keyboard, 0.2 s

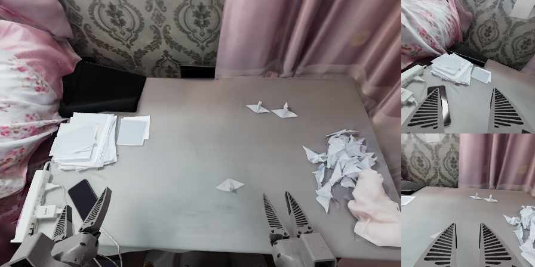R 177 571 112, -6 46 89, 100 -1 8, 52. L -321 566 109, -19 49 85, 92 -23 33, 111. Camera 716, -3 88 48, 100 4 0

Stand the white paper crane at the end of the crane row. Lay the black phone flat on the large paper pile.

R> a15 f10 w3 k1 q2 z2 L> a7 f8 k2 q2 j1 x1
